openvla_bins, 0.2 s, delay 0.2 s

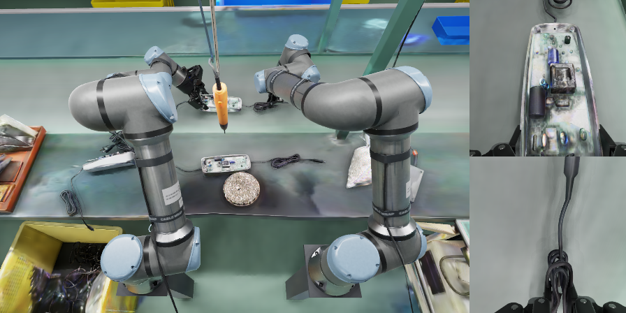R 158 -236 1238, -22 54 81, 22 84 -50, 18. L -122 -243 1244, 59 43 69, -5 86 -50, 71. Camera 983, -2 -50 -86

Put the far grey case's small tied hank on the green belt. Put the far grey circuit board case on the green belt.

128 129 133 128 128 128 0 128 130 133 128 128 129 89
